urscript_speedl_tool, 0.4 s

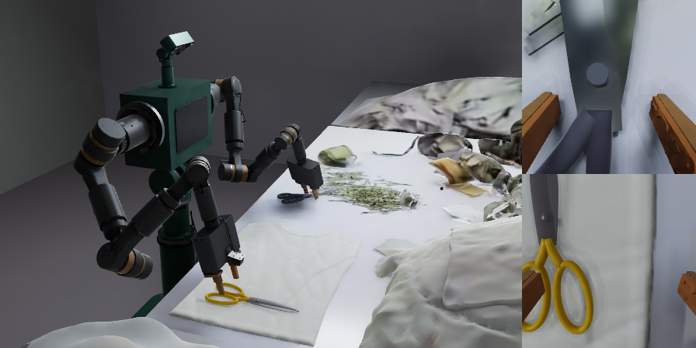R -79 718 1206, 24 97 -10, -37 0 -93, 72. L 188 800 1978, 27 94 21, 62 0 -79, 46. Camera 815, 0 34 94, 100 0 0

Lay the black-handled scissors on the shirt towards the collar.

speedl(in_tool([0.000, 0.000, 0.000, 0.00, 0.00, 0.00]), a=5) # right
rq_move(0) # right
speedl(in_tool([0.001, -0.001, -0.003, -0.01, 0.00, 0.00]), a=5) # left
rq_move(252) # left
